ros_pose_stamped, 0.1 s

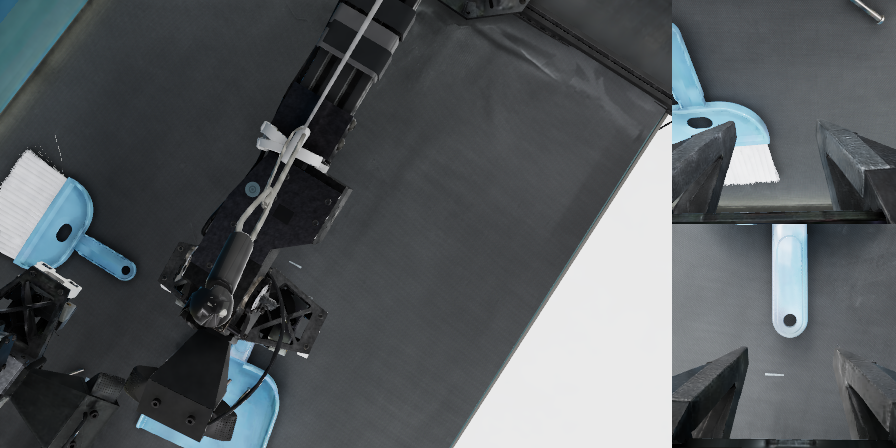R -41 73 105, -3 16 -99, 99 16 -1, 45. L 132 218 103, 18 -1 -98, 1 100 -1, 43. Camera -104 6 713, 6 -9 -99, -82 -57 0
right_pose: {position: {x: -0.0411, y: 0.0730, z: 0.1049}, orientation: {x: -0.645, y: -0.760, z: -0.050, w: 0.063}}
right_gripper: {position: 0.0454}
left_pose: {position: {x: 0.1315, y: 0.2181, z: 0.1028}, orientation: {x: 0.006, y: 0.996, z: -0.004, w: 0.090}}
left_gripper: {position: 0.0430}

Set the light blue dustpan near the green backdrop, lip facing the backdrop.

right_pose: {position: {x: -0.0471, y: 0.0931, z: 0.0985}, orientation: {x: -0.643, y: -0.764, z: -0.032, w: 0.040}}
right_gripper: {position: 0.0461}
left_pose: {position: {x: 0.1274, y: 0.2497, z: 0.1021}, orientation: {x: -0.003, y: 0.998, z: 0.001, w: 0.063}}
left_gripper: {position: 0.0438}
